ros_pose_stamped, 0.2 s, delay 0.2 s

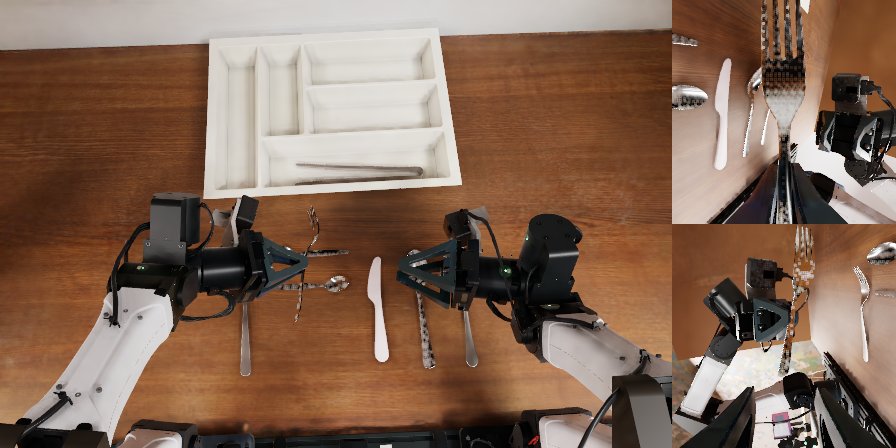R 233 -73 170, 14 99 -8, -13 -6 -99, 35. L 253 75 155, 17 -88 -44, 16 -41 90, 9. Camera 18 28 898, 37 -1 -93, -3 -100 0
right_pose: {position: {x: 0.2329, y: -0.0728, z: 0.1702}, orientation: {x: -0.728, y: 0.095, z: -0.009, w: 0.679}}
right_gripper: {position: 0.0353}
left_pose: {position: {x: 0.2525, y: 0.0751, z: 0.1549}, orientation: {x: 0.840, y: 0.113, z: 0.028, w: 0.530}}
left_gripper: {position: 0.0086}

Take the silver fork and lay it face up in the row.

right_pose: {position: {x: 0.2363, y: -0.0840, z: 0.1778}, orientation: {x: -0.743, y: 0.061, z: -0.044, w: 0.665}}
right_gripper: {position: 0.0364}
left_pose: {position: {x: 0.2461, y: 0.1435, z: 0.1587}, orientation: {x: 0.915, y: 0.035, z: 0.121, w: 0.383}}
left_gripper: {position: 0.0000}
